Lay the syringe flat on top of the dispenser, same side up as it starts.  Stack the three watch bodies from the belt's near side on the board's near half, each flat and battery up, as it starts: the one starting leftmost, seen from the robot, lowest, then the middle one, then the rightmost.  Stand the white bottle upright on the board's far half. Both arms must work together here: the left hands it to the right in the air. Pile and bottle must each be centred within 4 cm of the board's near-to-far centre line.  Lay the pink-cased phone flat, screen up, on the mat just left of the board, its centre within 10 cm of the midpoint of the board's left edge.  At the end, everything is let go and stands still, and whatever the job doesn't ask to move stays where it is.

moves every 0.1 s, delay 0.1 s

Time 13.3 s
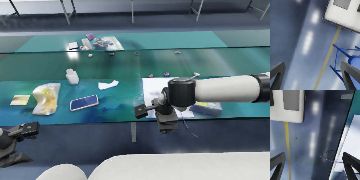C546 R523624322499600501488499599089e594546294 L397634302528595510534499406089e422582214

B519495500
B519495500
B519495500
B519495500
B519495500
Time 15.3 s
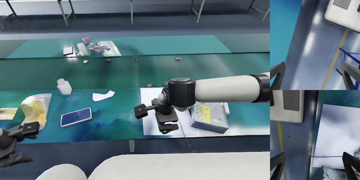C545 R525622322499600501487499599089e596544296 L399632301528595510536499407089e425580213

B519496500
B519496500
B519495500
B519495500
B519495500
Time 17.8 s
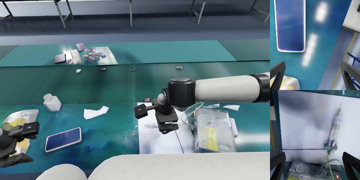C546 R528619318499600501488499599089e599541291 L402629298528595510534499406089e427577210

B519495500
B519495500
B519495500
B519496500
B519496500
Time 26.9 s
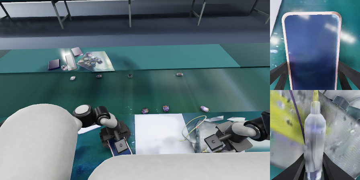C545 R587640304499600500470500595023e616520258 L480655313509597479409499458077e421581257

R500504501 L498504505
R500503502 L502502501
R501503501 L502502500e496490507
R501503501 L502502500e495488508
R501503501 L498501502
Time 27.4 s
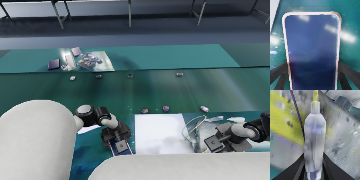C545 R586641304499600500470500595023e616520258 L480656314509597479409499458077e421579259

R501502501 L498502501
L499502501
hold
Le497491505
R499501501501499500521 L500501499500500500514e497491505
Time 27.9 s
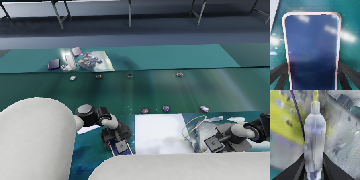C545 R587641304499600500469500595023e616521259 L479656315509598480409500458077e421577260

R500500500500500500521 L498500502501499501513
R500500499500500500520 L500501499500500500513
L500501498
hold
hold
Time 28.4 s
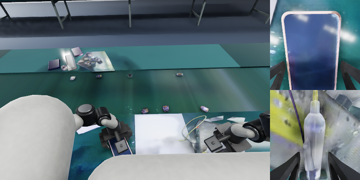C545 R587641305499600501469499595043e616521259 L479656315508598481410499457089e420576261

hold
hold
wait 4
R500496500 L500496500
R500491500 L500491500
R500481500500500500510 L495482500499498500500
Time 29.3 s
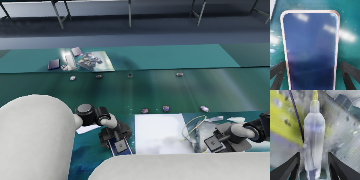C545 R587640305500600501469499595043e616520258 L478655315509598481410500457089e419573262

R498473501500500500510 L491476501498496500500
R491473508500497499511 L475477503496492499500
R484476514500495498506 L462479505494488498500e483461501
R471488524501491498505 L448486507492482496500e484458499
R460497535503487497500 L439492508490479495500
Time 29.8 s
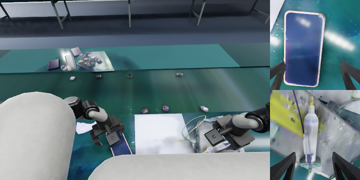C545 R581629309502600500463500593057e615517259 L468644316520595474419501442089e413562261

R450507538502484497500 L435497505489478493500
R447512538501483497500 L438496505490478491500
R448515539502483497500 L441496506491477491500
R447515539502484497500 L444498505492477490500
R447514539502484497500 L452499502493478491500
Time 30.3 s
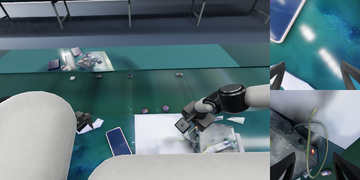C545 R557634329507600506439500579058e607529280 L437642319546584473449500414089e410552260

R446513539503484497500 L459499501495477492500
R446513538503483498500e467532536 L472499500497477493500
R445514537502483498500e464532533 L474500501497476494500
R447515536502484498500 L473500502498474495500
R446515536502484498500 L474500502499474495500
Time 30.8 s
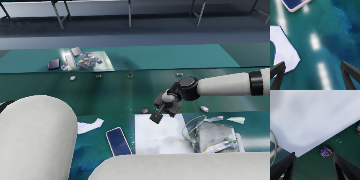C545 R532640349510599513420500560058e591542298 L421640322565576495490502401089e409551258

R450511532503486499500 L475502498498474495500
R457509527503488499500 L475502499499474495500
R470507517501492499500 L474502500500474496500
R480505512501495500500 L474501500500474496500
R491502505 L474501500500474495500
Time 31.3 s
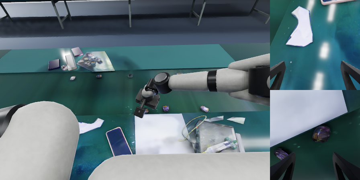C545 R515644362508598519411499545058e576550305 L410639323567569527536502407089e408546256

R497502501 L474501500501474495500
L474501500502474496500
L475500500502475496500
L476499501503475496500
R498500501 L478499503503475496500
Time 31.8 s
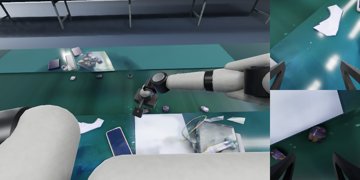C545 R514645362508598519410499544058e574551306 L396638325552562559575501433089e408543254

L478501501503475497500
L477500502504475497500
L477500501505475497500
L478500502505475498500
L481499502505478499500
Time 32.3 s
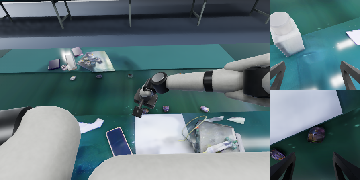C545 R514645362508598519410499544058e574551306 L383638326521554581597501474089e408541253

L484499502504481499500
L489499502503487499500
L495499502502492499500
L498498502502496499500
hold
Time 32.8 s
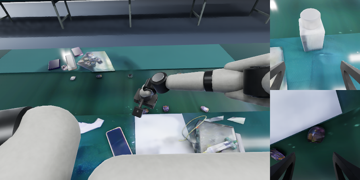C545 R514645362508598519410499544058e574551306 L377638326504551586600501495089e408541253

L502501501
L502501501
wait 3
R500505501
R500510502
R500518503499499499500
R499524503
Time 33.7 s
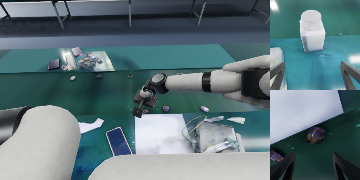C545 R514648363509598519410500543058e572553306 L377638326503550586600501496089e408541253

R498523503
R498521500
R498513500
R499507500
R498503500
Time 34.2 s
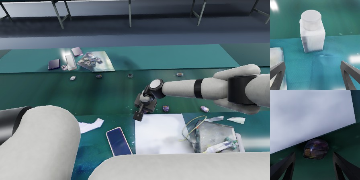C545 R514657364509598518410500543058e568558306 L377638326503550586600501496089e408541253

R499503500
R500503500500499501496
R500502500
R501501500500500500491
R502501500500501499494
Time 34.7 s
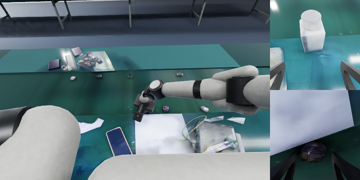C545 R513657364508598519409499542052e568558306 L377638326503550586600501496089e408541253

R502500500
hold
hold
hold
R501500500500500500460
R501500500500500500460
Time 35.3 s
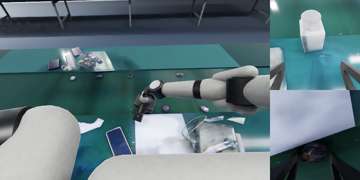C545 R514658364508598518409499542035e567559306 L377638326504550586600501496089e408541253

R501500500500500500466
R500500500500500500466
R500500500500500500466
R500495500
R500491500
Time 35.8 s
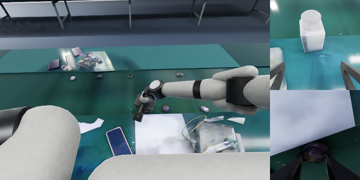C545 R514657364508598518409500542035e568558306 L377638326504550586600501496089e408541253

R500485500
R502481501
R503483501
R503486501
R503493499
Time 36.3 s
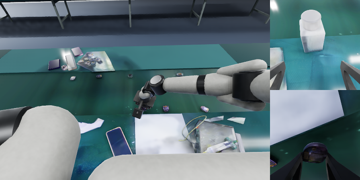C545 R513650365508598519409499542035e570555306 L377638326504550586600501496089e408541253

R502498499
R502501498
R501501498
R501501498
hold
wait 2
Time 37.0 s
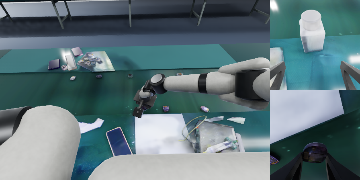C545 R514649364508598518409499542035e572553306 L377638326504550586600501496089e408541253

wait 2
R502499494
R504499488
R509499474500501500490
R514499464
R518499451500502500490
R522498446500503499490
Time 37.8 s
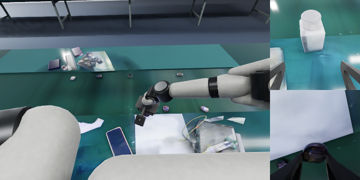C545 R518649348508598519410499544035e581551303 L377638326504550586600501496089e408541253

R522498442500503500490
R521497444
R520496445501502500490
R519496446502502500490
R516500452502502501490
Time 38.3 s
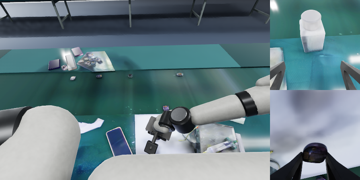C545 R528648317510598517412501547035e593547295 L377638326504550586600501496089e408541253

R514504458
R509510472
R504514479
R500515492
R498514499
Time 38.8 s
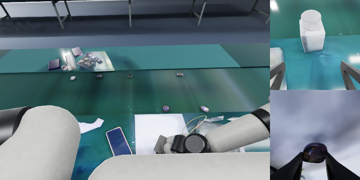C545 R534653302510598517413501549035e597548292 L377638326504550586600501496089e408541253

R497510503
R494505503
R495502504
R496502505
R496501505
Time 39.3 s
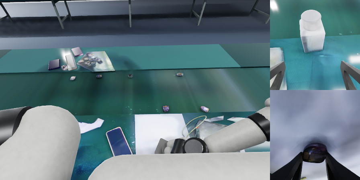C545 R534656301511598517413501549035e596550291 L377638326504550586600501496089e408541253

R496501504e501506498
R496501504e502506498
R498501502
R500501500500501500518
R500501501500501500518
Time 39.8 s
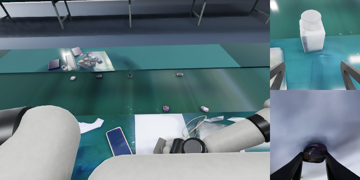C545 R533656302509598518413499549035e596551291 L377638326504550586600501496089e408541253

R500501501500500500517
hold
hold
hold
hold
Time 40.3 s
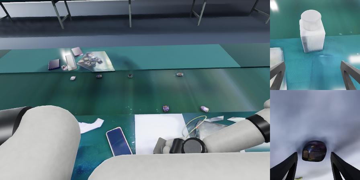C545 R533656303510598518413499549051e597551291 L377638326504550586600501496089e408541253

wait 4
R500495500
R500491500
R501485506
R500480512500498500500
R504480528500496500500
R506482539500494500500
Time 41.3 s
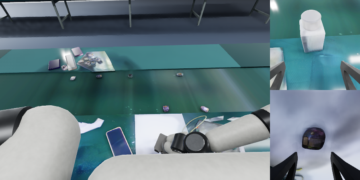C545 R534650307509598517411500546051e598546291 L377638326504550586600501496089e408541253

R510487553501493500500
R513494560501492500500
R513496563501492500500
R510496561500492501500
R505496559500491501500
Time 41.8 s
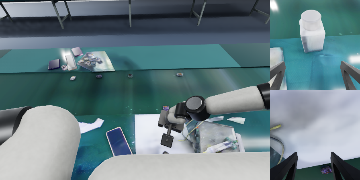C545 R541646340507598519405501532051e596540294 L377638326504550586600501496089e408541253

R503496559500491501500
R501497551500491501505
R500497544500492502505
R496499529500494502500
R495499519501497501500
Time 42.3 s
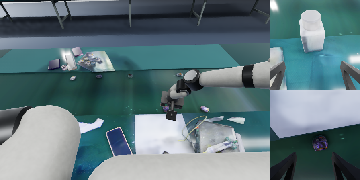C545 R546644363505598521402501522055e590541299 L377638326504550586600501496089e408541253

R492501505500497501500
R492502500
R493500500
R494499500
R493499500
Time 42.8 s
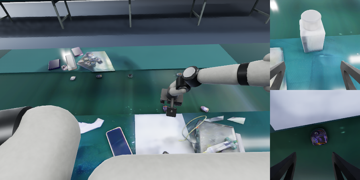C545 R545645364505598521402501520055e588541301 L377638326504550586600501496089e408541253

R493499500
R494499500
R496499500
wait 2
R499505501500498501500
R499510503500496501500
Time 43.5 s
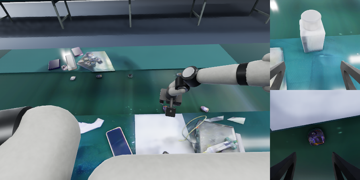C545 R543645364503598521402499518055e587543301 L377638326504550586600501496089e408541253

R500519505500494500500
R500525505499493499500
R499525503499495499500
R497522502500497500500
R498514501
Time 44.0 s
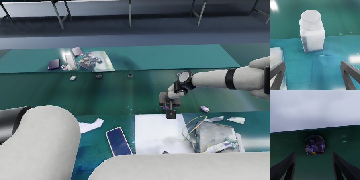C545 R543655367501598521400499509055e582548303 L377638326504550586600501496089e408541253

R500509499
R501504500
R502503501
R502503501500500500496
R501503500
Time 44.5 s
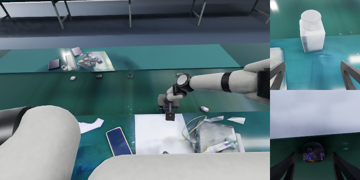C545 R543657367501598521400499509054e580550304 L377638326504550586600501496089e408541253

R501502500499500500492
R501502500500500499494
hold
hold
R502501499
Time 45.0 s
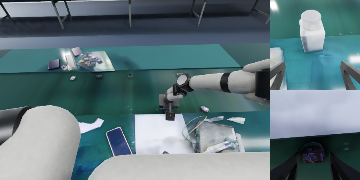C545 R543657367501598521400499508046e580551304 L377638326504550586600501496089e408541253

R502501499
R502501499500500500460
R502500500500500500460
R500500500500500500467
R500500500500500500467
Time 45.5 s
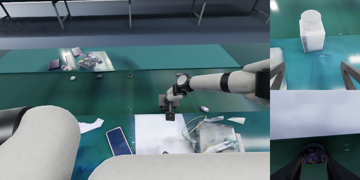C545 R543657367501598521400499508034e580550304 L377638326504550586600501496089e408541253

R501500500500500500467
R500495500
R500490500
R500484500
R502479503
R502480503
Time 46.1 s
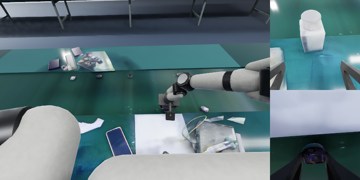C545 R542653366501598521400499508034e582548303 L377638326504550586600501496089e408541253

R502484501
R502492500
R502497500
R501499499
hold
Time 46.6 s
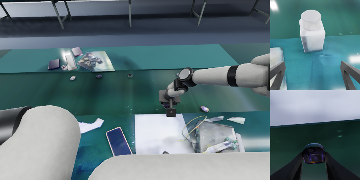C545 R542649367501598521400499508034e583545303 L377638326504550586600501496089e408541253

hold
hold
hold
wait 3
R499499494500502500490
R498499487
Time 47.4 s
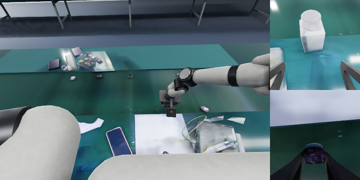C545 R542649366501598521400499509034e585544302 L377638326504550586600501496089e408541253

R496499472500505500490
R496498462500508500490
R494497448499510500490
R494495443500512500490
R492495438500512500490
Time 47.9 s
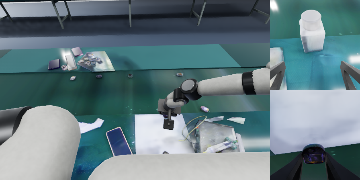C545 R538648344504598520403499523033e593541297 L377638326504550586600501496089e408541253

R492495438500512500490
R491495439500512500490
R491496440500512500490
R491500446500510500490
R491505449500509500490
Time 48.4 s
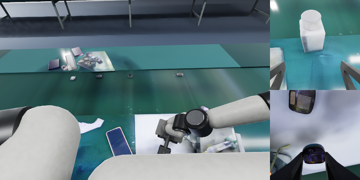C545 R535646313509598518410500543033e599542291 L377638326504550586600501496089e408541253

R492510465501506501490
R489514476500503502490
R492514491
R494514497
R498511501
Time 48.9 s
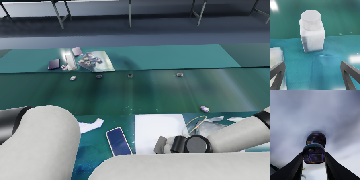C545 R533652301511598517413501550033e598549290 L377638326504550586600501495089e408541253

R497506502
R496503503
R497502503
R496502502
R496501502e501506498
